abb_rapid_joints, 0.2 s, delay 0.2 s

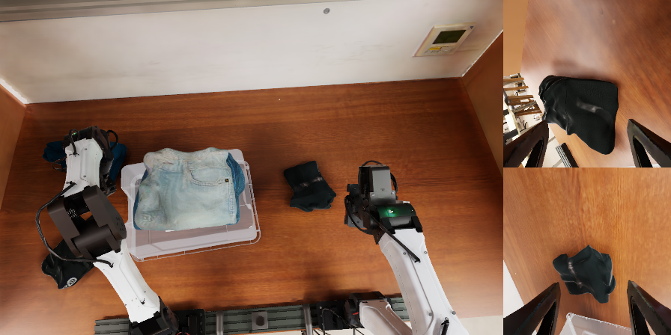R joints 0 68 51 -49 5 97, 271 -262 158, 40 -8 -91, -91 12 -41, 58. L joints 18 134 111 -84 -39 -30, 334 480 98, -43 52 -74, 51 -54 -68, 72. Camera 59 13 955, 38 -1 -92, -6 -100 -1
T_ROB_R: MoveAbsJ [-0.4,68.1,51.2,-49.4,4.9,96.7], vmax, fine, tool0;
T_ROB_R: g_MoveTo 58.5;
T_ROB_L: MoveAbsJ [18.3,133.6,110.6,-83.8,-39.3,-29.7], vmax, fine, tool0;
T_ROB_L: g_MoveTo 71.5;

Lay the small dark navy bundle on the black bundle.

T_ROB_R: MoveAbsJ [-11.0,67.3,55.2,-50.3,0.5,89.4], vmax, fine, tool0;
T_ROB_R: g_MoveTo 59.8;
T_ROB_L: MoveAbsJ [16.7,131.3,120.4,-87.7,-32.7,-26.6], vmax, fine, tool0;
